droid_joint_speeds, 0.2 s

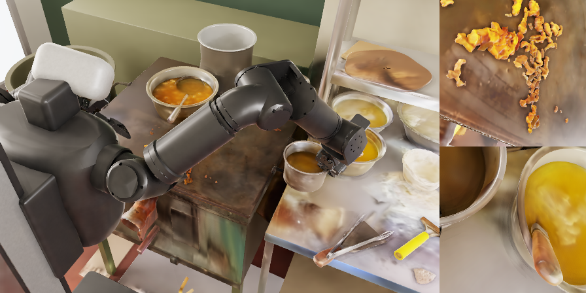R joints 34 -141 24 -85 -155 15 23, 506 -556 97, 52 6 -85, -25 -94 -22, 8. L joints -12 54 -13 -148 63 73 -5, 334 77 73, 33 -62 -71, -89 -46 0, 92. Camera -446 -608 1006, 67 30 -68, 43 -90 2

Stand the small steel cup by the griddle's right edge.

[0.00, 0.00, 0.00, 0.00, 0.00, 0.00, 0.00, 1.00, 0.00, 0.00, 0.00, 0.00, 0.00, 0.00, 0.00, 0.00]
